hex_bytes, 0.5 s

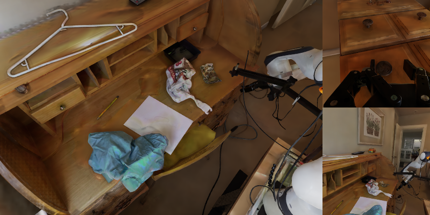R 518 990 733, -52 81 27, -73 -26 -63, 54. Camera 1054, 0 86 52, 100 0 0

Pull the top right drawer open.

8047FE7FC7FB80580AFF0
